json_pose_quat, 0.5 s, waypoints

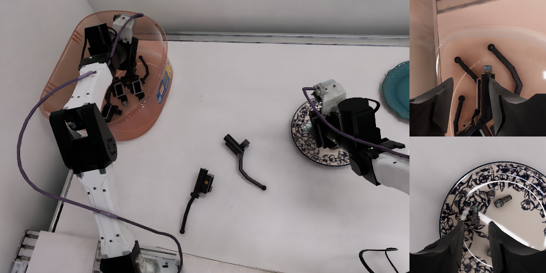R 388 -138 77, 71 37 -60, 46 -89 0, 29. L 639 445 84, 77 9 -63, -14 -94 -30, 45. Camera 2 3 876, 40 18 -90, 7 -98 -16
{"right": {"position": [0.388, -0.138, 0.077], "rotation": [0.105, -0.869, -0.213, -0.434], "gripper": 0.029}, "left": {"position": [0.639, 0.445, 0.084], "rotation": [0.108, -0.893, 0.130, -0.417], "gripper": 0.045}}

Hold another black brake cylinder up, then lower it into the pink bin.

{"right": {"position": [0.390, -0.136, 0.057], "rotation": [0.103, -0.872, -0.214, -0.429], "gripper": 0.030}, "left": {"position": [0.619, 0.438, 0.099], "rotation": [0.104, -0.898, 0.129, -0.409]}}
